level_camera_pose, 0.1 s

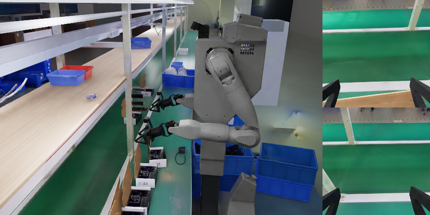R -68 724 1989, -93 34 13, 14 1 99, 89. L -133 741 1515, -92 37 14, 16 1 99, 89. Camera 1019, 0 34 94, 100 0 0
R483681747407534513514501599089 L467685629408537514516501599089

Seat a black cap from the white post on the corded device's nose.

R483681747406533512512499599089 L467685629409538516518501598089
